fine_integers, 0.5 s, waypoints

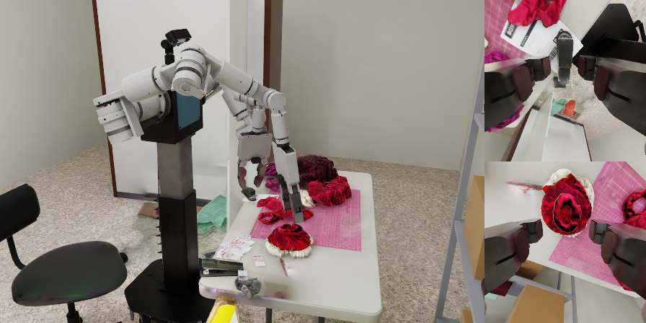R 617 -205 143, 15 9 -99, -53 85 0, 101. L 308 177 62, -14 10 -99, -75 -66 4, 65. Camera 955 -1672 900, -33 88 -34, 94 35 0
61732,-20504,14258,-8267,28592,638,10100,30795,17694,6169,-28172,12791,2584,6512

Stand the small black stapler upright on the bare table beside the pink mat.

61727,-20499,14253,-8360,28450,670,10100,30815,17728,3533,-28128,12785,2636,5933
